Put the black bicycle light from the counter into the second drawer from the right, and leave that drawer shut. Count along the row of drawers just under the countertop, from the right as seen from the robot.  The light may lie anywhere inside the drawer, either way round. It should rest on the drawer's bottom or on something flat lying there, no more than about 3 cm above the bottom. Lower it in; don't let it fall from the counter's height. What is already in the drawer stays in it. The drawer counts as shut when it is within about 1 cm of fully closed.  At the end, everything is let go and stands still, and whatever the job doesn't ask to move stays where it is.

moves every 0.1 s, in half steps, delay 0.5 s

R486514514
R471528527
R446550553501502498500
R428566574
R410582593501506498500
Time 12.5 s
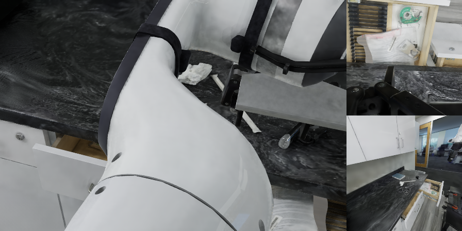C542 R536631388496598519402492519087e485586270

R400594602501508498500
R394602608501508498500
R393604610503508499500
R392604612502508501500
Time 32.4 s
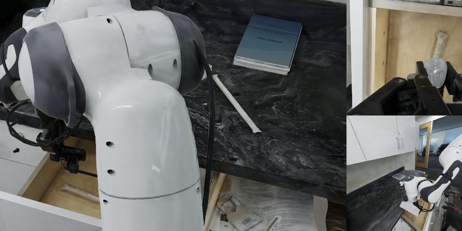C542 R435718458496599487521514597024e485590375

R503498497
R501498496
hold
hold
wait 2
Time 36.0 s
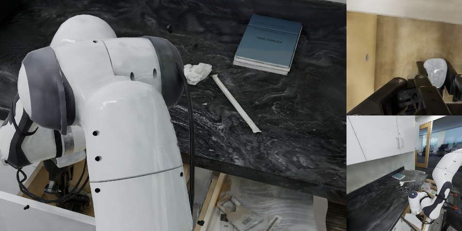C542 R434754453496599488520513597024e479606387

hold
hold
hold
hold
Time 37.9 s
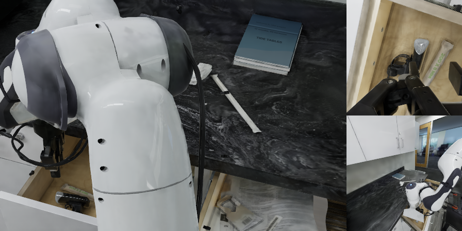C542 R434725454502600491490509599040e482591375

R527502365516408502500
R527520388518410503500
R521546427516418502500
R515566454514424503500
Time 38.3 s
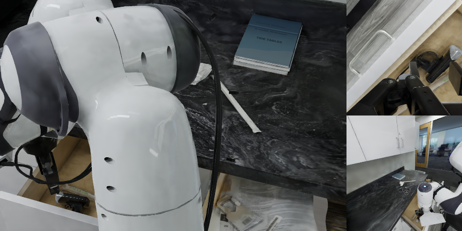C542 R434724435507600496448507585040e483582365

R510556489512444502500
R508546514509458503500
R504524529507476505500
R500506540507486505500
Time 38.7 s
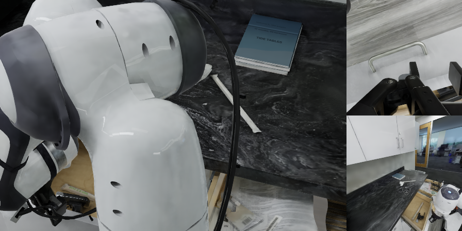C542 R437729418508599506417503555040e484578358

R496496545509490505500
R496492545509492505500
R502492558511492504500
R510492576514494503500
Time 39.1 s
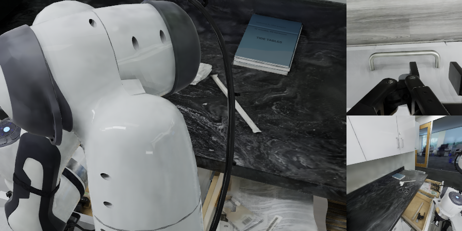C542 R441737418508599513406503535040e482580362

R519492609519496501500
R527490634523498500500
R535490658526498499500
R540490675529498498500
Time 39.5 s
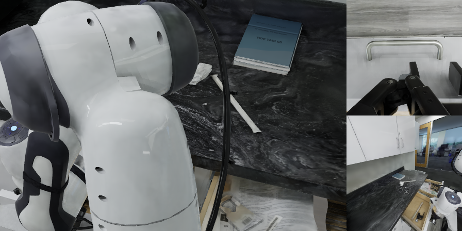C542 R443738424509598515406503533040e482582365

R539492677529498498500
R536492673529498498500
R527494653525498501500
R519496633523496502500
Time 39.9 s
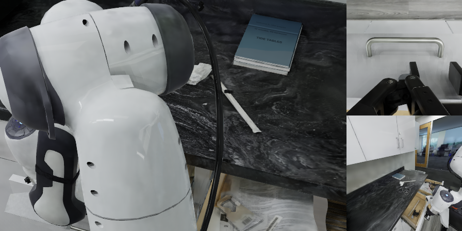C542 R448738439511596524405503531040e480585368

R509496603518496503500
R503494584516496504500
R492494555511496504500
R483494528506496507500
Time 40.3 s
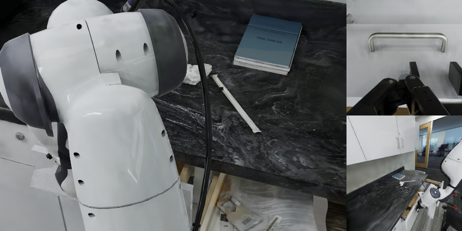C542 R457737463516592536405504532040e478592375

R485488524506498507500
R487484525506498507500
R487484523506498507500
R489484524506498507500
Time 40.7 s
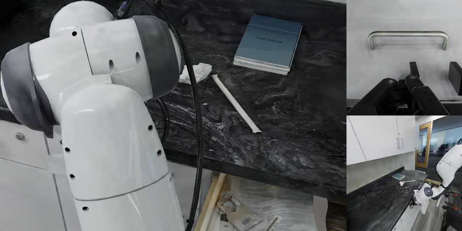C542 R460738475517589542405503532040e477596379

R489484524504498506500
R489482524504498506500
R485472501502498505540
R480460478500498506540
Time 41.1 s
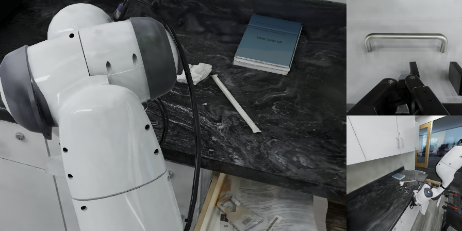C542 R460739475517589542405503532040e476597379

R473446445497498508540
R468434409493498508535
R470434391490498509526
R479440385489500507518
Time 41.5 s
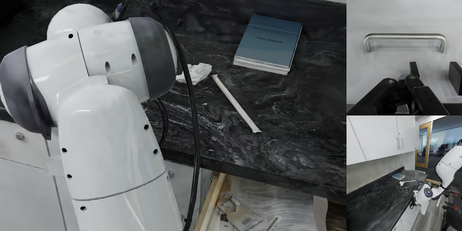C542 R459739475517589542405503532043e476597379

R490454407490500503509
R499468429491500501500
R501478445491500501500
R501484456492498499500
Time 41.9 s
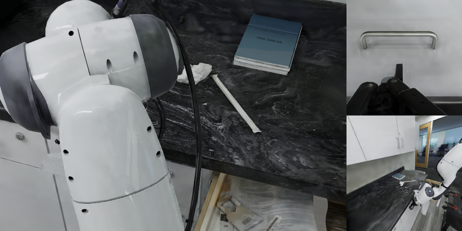C542 R455734471514589542405500531078e477593376

R502488460494498500500
R501488464494498500500
R502488467
R503490475
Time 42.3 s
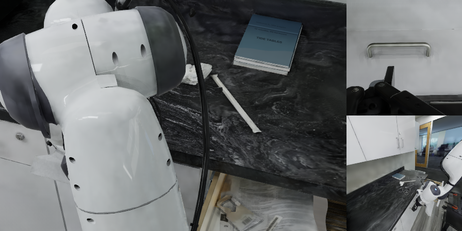C542 R454729464513590541405499532087e479588371

R503492486
R502498494
hold
R499504504
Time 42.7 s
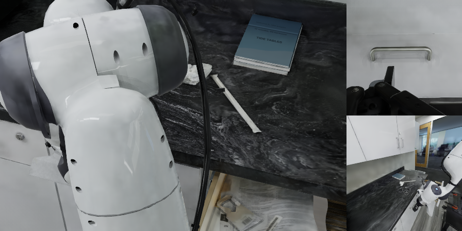C542 R454729461513591539405500531087e479586369

R498504506
R498504506
R498504506
R498504506
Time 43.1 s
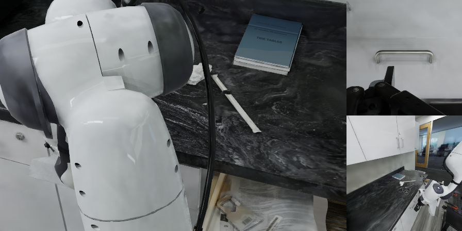C542 R455727459513592538405500531087e480585367

R498504506
R498504506
R498504506
R498504506
R498504506
R498504506
R499502504
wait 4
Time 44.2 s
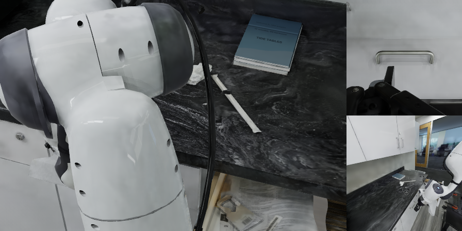C542 R454728459513592538405501531087e480585368

hold
hold
hold
hold
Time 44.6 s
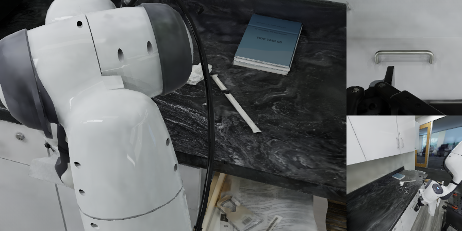C542 R454728459513592538405501531087e480585368

hold
hold
hold
hold
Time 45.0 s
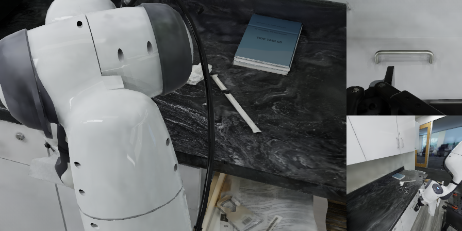C542 R454728459513592538405501531087e480585368

hold
hold
hold
hold
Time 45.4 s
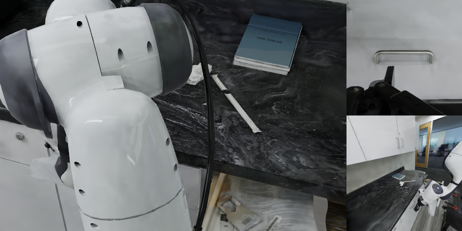C542 R454728459513592538405501531087e480585368

done
